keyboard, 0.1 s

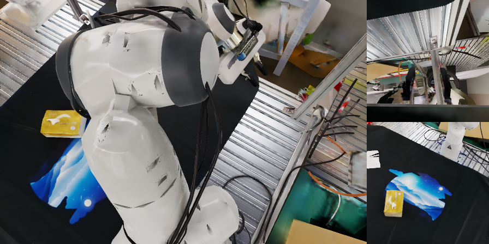R 230 707 477, 65 65 -39, 61 -14 78, 41. Camera 859, -3 91 41, 100 3 0

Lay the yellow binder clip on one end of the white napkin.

> d21 r1 s5 k3 l2 x1
